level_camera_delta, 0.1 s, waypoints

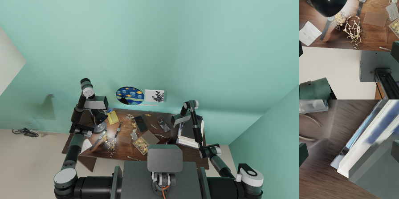R 273 1144 624, -1 100 1, 93 1 37, 73. L -320 880 562, 1 100 -1, 100 -1 -3, 82. Camera 1281, 2 79 62, 100 -3 0

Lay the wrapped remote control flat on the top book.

R392539559500478499498 L498501499500500500500
